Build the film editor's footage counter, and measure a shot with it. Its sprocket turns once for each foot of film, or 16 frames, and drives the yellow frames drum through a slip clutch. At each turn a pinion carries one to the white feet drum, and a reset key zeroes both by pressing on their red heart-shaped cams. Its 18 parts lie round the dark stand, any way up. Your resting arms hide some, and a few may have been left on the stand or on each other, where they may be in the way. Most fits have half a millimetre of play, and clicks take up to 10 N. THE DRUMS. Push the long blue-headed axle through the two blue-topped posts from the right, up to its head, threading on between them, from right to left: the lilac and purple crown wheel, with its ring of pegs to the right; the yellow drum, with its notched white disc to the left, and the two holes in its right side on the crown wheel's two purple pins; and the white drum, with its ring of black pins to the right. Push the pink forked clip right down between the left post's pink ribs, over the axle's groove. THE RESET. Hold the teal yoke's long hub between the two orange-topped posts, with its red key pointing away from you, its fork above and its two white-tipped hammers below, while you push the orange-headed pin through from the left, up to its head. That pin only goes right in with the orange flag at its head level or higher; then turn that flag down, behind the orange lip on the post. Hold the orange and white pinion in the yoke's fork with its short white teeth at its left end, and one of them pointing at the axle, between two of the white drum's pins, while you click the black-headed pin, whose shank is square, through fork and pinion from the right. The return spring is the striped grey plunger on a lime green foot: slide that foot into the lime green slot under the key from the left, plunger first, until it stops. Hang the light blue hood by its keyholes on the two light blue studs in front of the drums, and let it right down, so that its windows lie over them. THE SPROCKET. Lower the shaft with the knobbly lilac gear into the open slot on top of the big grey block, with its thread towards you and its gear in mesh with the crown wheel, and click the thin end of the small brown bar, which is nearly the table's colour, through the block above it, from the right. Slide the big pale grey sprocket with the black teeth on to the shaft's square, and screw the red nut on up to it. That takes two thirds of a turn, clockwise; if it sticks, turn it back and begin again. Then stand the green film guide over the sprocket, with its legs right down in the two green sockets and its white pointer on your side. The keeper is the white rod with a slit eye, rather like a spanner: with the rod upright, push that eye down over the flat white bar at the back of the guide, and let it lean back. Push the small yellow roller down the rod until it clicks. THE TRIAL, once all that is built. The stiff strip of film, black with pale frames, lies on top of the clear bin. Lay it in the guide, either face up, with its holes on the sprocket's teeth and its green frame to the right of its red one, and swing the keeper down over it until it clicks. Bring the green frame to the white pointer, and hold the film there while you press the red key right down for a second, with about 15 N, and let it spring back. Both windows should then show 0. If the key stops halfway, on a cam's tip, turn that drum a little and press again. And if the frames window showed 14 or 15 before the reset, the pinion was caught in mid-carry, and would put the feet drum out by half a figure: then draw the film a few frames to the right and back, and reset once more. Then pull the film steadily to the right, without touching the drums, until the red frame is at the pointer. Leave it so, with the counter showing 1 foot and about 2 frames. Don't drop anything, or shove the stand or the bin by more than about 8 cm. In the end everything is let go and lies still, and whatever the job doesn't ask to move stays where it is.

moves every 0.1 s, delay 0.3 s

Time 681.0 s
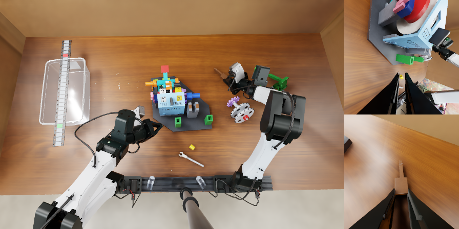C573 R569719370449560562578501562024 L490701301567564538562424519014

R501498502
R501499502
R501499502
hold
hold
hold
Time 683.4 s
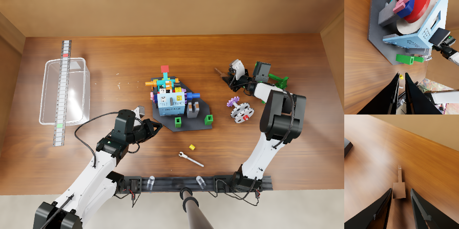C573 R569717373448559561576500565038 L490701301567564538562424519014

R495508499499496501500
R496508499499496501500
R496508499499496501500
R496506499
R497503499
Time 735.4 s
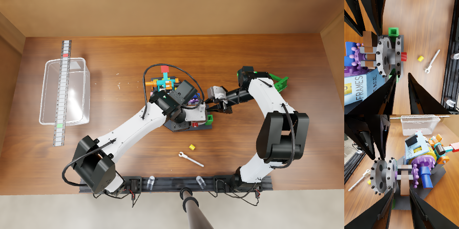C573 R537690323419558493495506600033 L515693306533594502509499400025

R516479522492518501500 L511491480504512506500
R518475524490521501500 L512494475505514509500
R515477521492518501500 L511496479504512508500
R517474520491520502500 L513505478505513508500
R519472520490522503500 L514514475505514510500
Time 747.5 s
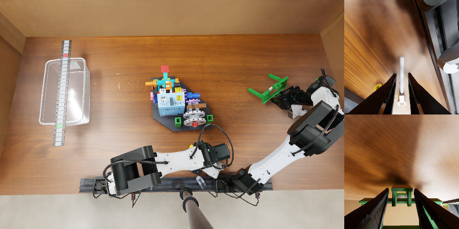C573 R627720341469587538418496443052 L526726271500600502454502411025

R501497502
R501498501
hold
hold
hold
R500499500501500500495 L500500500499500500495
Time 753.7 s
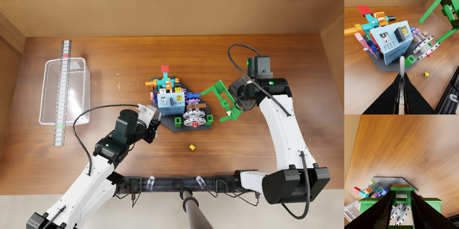C573 R562677329492594533560531426032 L486693306556565551580474445007

R474463499513478487490 L497510497496496496493
R475463498513478487490 L499510496496498498493
R475463499513479487490 L499510496497499499493
R474464499513479487490 L499510496
R474465499512479487490 L499510496
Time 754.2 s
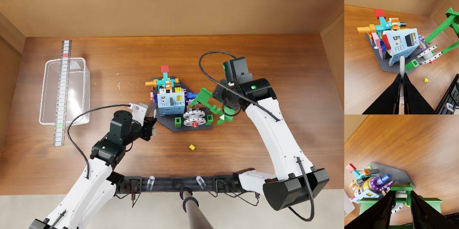C573 R548671326496593536584523450032 L483692308555562556583467455007

R474468500512479487490 L499508497
R474471501511479486490 L500504498
R475474503510481487490
R476475503510482488490
R482481506510487491490
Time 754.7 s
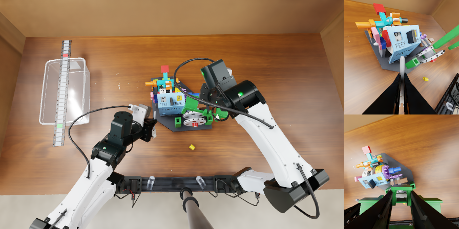C573 R534661323496590543597513481032 L483694307555563555583466457007

R487487507509491494490
R495498508508496497490
R497505510507498499490
R502516506505500498490
R505521502504500497490
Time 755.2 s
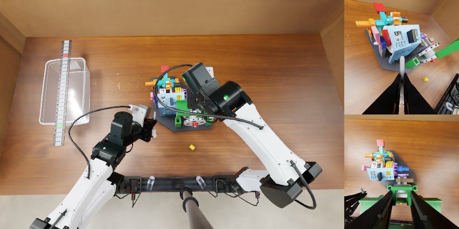C573 R524658322496588548600504502032 L483695307555563555583465457007

R505517501504500498490
R506510500505500499490
R506504500506500500490
R505496501506500500490
R505495501506500500490
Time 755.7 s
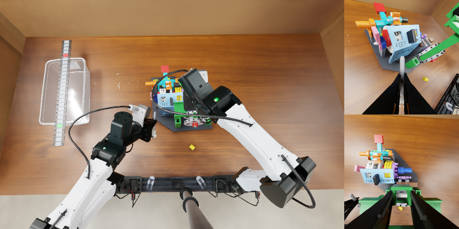C573 R523669324497588548600502504032 L483695307555563555583465457007

R505495501506501500490
R506497500505501499490
R506497500505501499490
R505496501505500500490
R505496501505500500490
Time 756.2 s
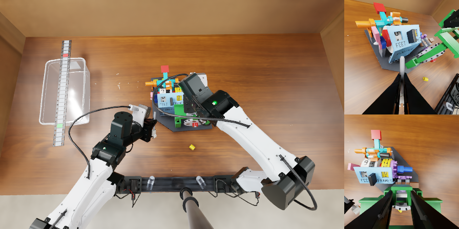C573 R523673323497588548600502504032 L483695307555563555583465457007

R505494501506500500490
R504491502506501500490
R504488502506501500490
R504489502506501500490
R504488502506500500490
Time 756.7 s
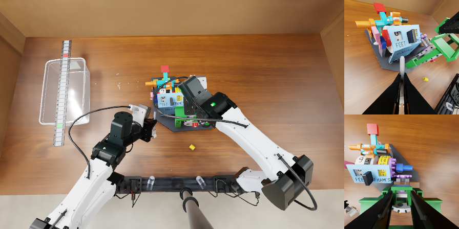C573 R524676323497588547600501504032 L483695307555563555583465457007

R504489502505500500490
R504490502505501500490
R502494502503500500490
R501498501
R501500501
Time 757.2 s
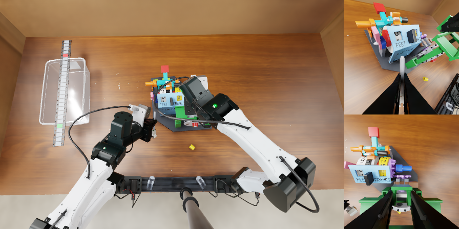C573 R524674323497587550600501504032 L483695307555563555583465457007

hold
hold
hold
R500501501501501500490
R500503502502501500490
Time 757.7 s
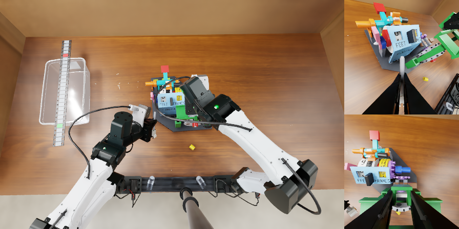C573 R525673323497586551600500504032 L483695307555563555583465457007

R500504501
R500505499502500499490
R500505499
R500505498
R500505499
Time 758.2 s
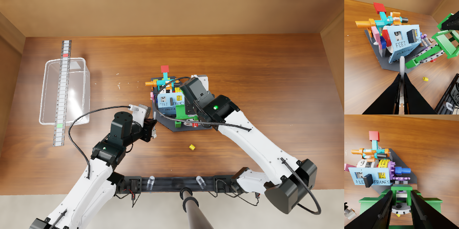C573 R525675324498585553600500504032 L483695307555563555583465457007

R499506499
R499508498
R499511498498500499490
R499511497497499499490
R499511498497500499490
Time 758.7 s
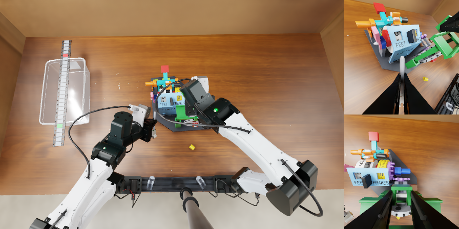C573 R525675324498584555600500504032 L483695307555563555583465457007

R499511498497500499490
R499511498497500499490
R499511498497500499490
R499511498497500499490
R499510498497500499490
R500510498497500499490
R500510498497500499490
R500510498496500499490
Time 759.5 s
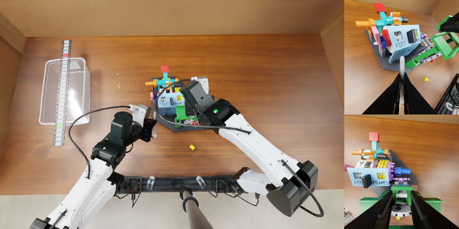C573 R525675323498583555600500504032 L483695307555563555583465457007

R500509497496500499490
R500509497496500499490
R500509497497500499490
R500508498497500499490
R500508498497500499490
R500508498497500499490
R501508498497500499490
R501508498497500499490
R500508498497500499490
R500508497497500499490
R500508497497500499490
R500506497497500499490
R501503496497500499490
R500500497
R500497497
R499496498
R499496498
R499496498
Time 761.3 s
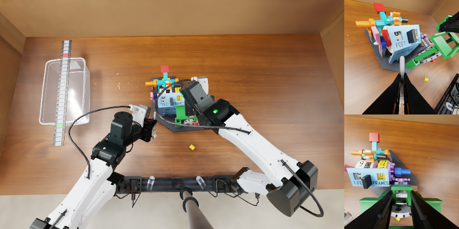C573 R525676324498583556600500504032 L483695307555563555583465457007

R498496498
R498496498
R499496498
R498496499
R498496500
R498494502
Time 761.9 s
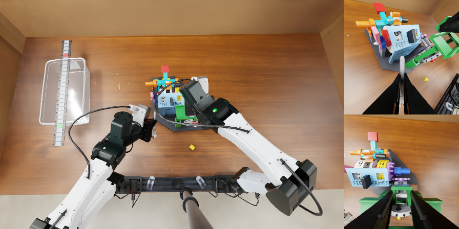C573 R525676323499584554600500502032 L483695307555563555583465457007

R499492501502500503490
R499492501502500503490
R499492501502500502490
R500492501503500502490
R499493502503500503490
R499495502503500503490
R499497501504500503490
R500500501504500502490
R500504501503500502490
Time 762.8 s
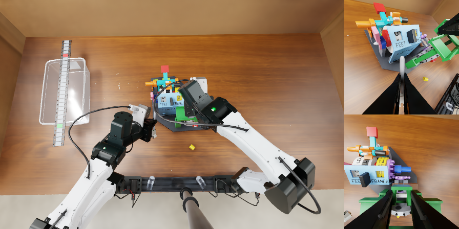C573 R524677323499585552600499504032 L483695307555563555583465457007

R500507502503500502490
R500509502
R500510501
R500513502
R499516502
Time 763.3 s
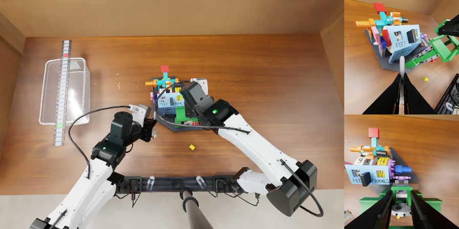C573 R525677322497584554600500505032 L483695307555563555583465457007

R499512502
R500511501500500500490
R500511501
R500513500499500499490
R501514500
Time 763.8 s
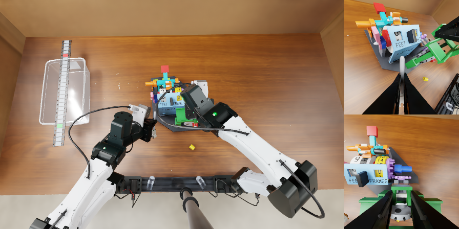C573 R525680322497584555600501505032 L483695307555563555583465457007

R500513500
R500512500
R501511500
R500511500
R500511500
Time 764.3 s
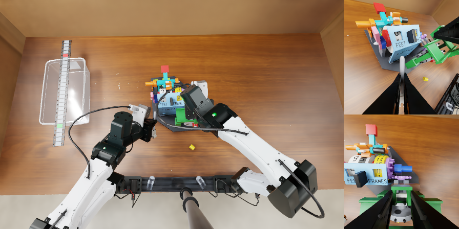C573 R525681322497584555600501505032 L483695307555563555583465457007

R501510500
R500509500
R500507500
R500505500
R501503499
hold
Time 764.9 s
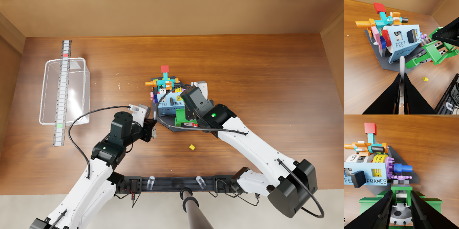C573 R525683322497584555600501505032 L483695307555563555583465457007

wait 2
R501503498498500499490
R501506497
R501505498
R501505498
R503505499
R504504499
R503504498
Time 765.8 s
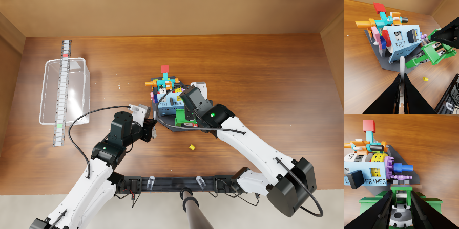C573 R525684322497584554600500505032 L483695307555563555583465457007

R502504496
R501504496
R500504495
R500504496
R501504497
R501504498
R502503498
R502504498
R502504498
R502504498
R501504498
R501503497
R501503498
R501503498
R501503498
R501503498
R500503498
R500503499
R500502499
R500502499
R500502499
R500502499
R500502499
R500502499
R500502499
R500502499
R500497500500500501490
R499492502502500502490
R499493501
R499493501
R499493501
R499493501
R499493501
R499493501
R499493501
R499493501
R499493501
R499493501
R499494501
R499494501
R499494500
R500494501
R500495501
R500496501
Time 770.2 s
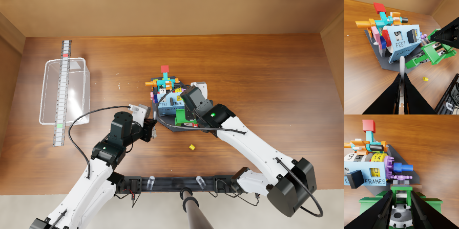C573 R525684322497584554600501505032 L483695307555563555583465457007

R500497501
R500497501
R500498501
R500498502
R500498501
R500498501
R500498501
R500498501
R500498501
R500498501
R499498501
R499498501501500500514
R499498501501500500514
R499499501501500500510
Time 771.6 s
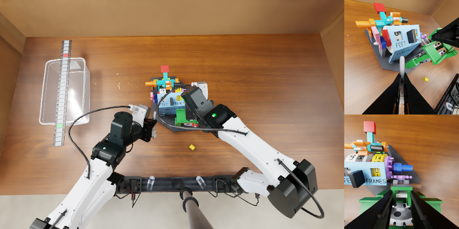C573 R525683322496584554600502505032 L483695307555563555583465457007

R500503503
R500505503
R500505503
R500505502
R500504502
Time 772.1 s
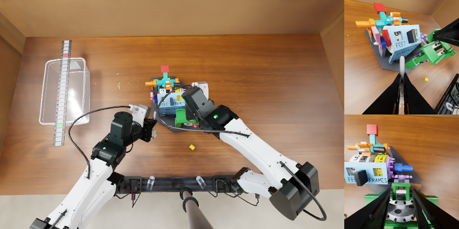C573 R525682322495583555600503505045 L483695307555563555583465457007

R500504502
R500502502
hold
hold
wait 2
R502492493499500499500
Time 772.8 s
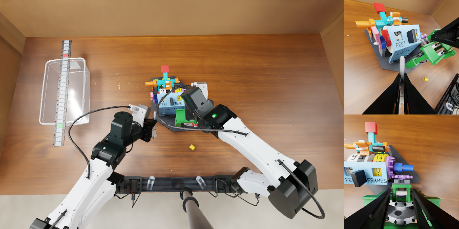C573 R525683322495583555600502505045 L483695307555563555583465457007

R504484485498500498500
R499474481500498500500
R493465482503497504500
R484462480504492506500
R477464478503488507500
R479473480502488506500
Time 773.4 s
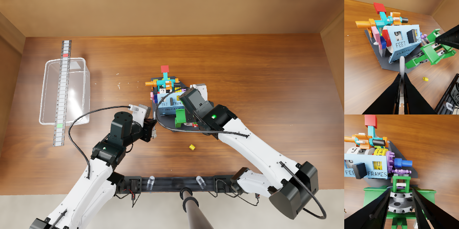C573 R524679317497585552600498509045 L483695307555563555583465457007

R481484472498485503500
R482492463495481500500
R486494469496484500500
R490498468495484499500
R493504464493482497500
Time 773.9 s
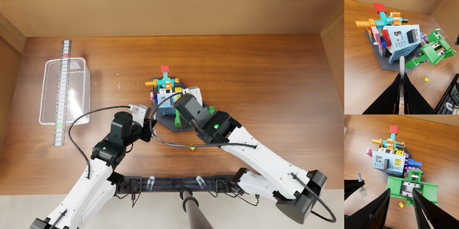C573 R516672308486585551597501525045 L483695307555563555583465457007

R496511457490479495500 L507491502504504497493
R500518455489478493500 L514482505508508495493
R503516467491485495500 L513485503506508496493
R507521467490485493500 L518480502507511495493
R511525466489484492500 L524471505511514493493
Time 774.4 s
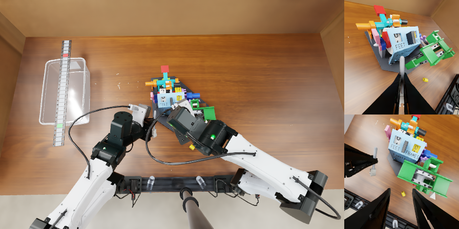C573 R511674296481590540588498547045 L484692308557559557582465455007

R511523469490486493500 L522471505510513494493
R513526470490485493500 L524467505511515493493
R515530469489483492500 L528463506514516492493
R515526472490486493500 L524467504512514493493
R517529477491487495500 L524471502511514494493
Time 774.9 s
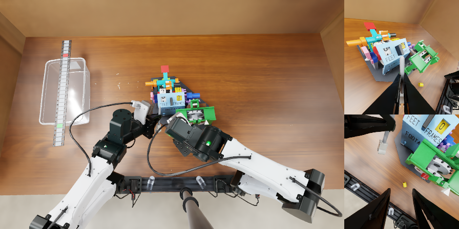C573 R512681288484594529580495560045 L489686311566550556575465444007

R520534482491488495500 L525472502511515494493
R522538484491488495500 L526470503512515494493
R524538491492491497500 L527469503513517494493
R526538497493493498500 L529468503514518493493
R523530497495495499500 L525474501512516494493
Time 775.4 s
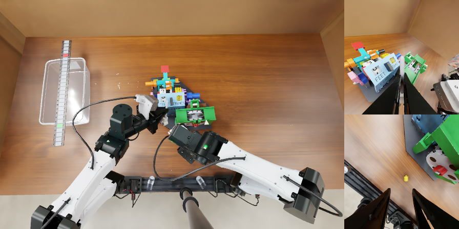C573 R517693282489598519569494572045 L497677315577535553563468430007

R522525495495497499500 L527476500512517494493
R522523494495499500500 L529474501514518493493
R518517494495500500500 L533474503516520492493
R511509492496499500500 L533477502516520492493
R505504493497499502500 L532483501514520493493
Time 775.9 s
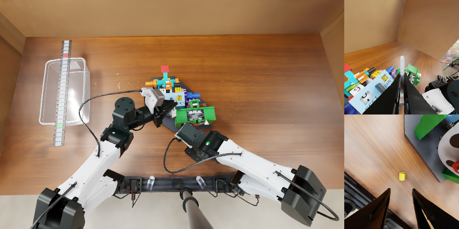C573 R526707283493599514565494576045 L507666319589517543546477414007

R504503493497500502500 L529487500512518494493
R504503493497500501500 L523490499509516495493
R505503492497500501500 L520492498507513496493
R504503494497500501500 L518493499505512497493
R503502496 L517494499504510498493
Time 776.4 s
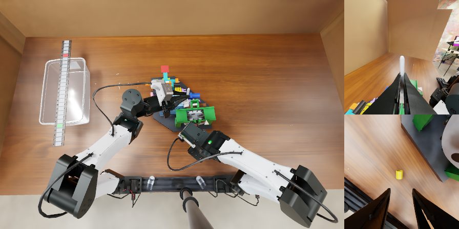C573 R527708283493599513564495576045 L518659323596501528528491404007

R501501497 L515495500504509498493
R501500498 L511496499503507498493
L511497500501506499493
L511498501501506499493
L513498503502506499493
